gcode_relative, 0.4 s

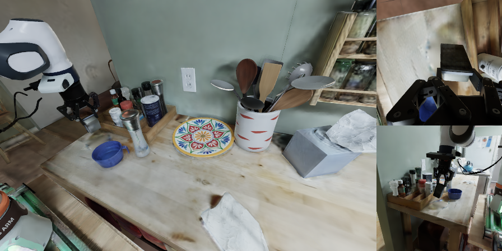R 354 147 132, 7 10 -99, 99 -16 6, 53. Camera 104 -494 448, 68 43 -59, 48 -87 -8

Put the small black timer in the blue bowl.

G91 G1 X-18.9 Y-34.9 Z22.2 A-24.8 B4.7 C4.5 S12.9
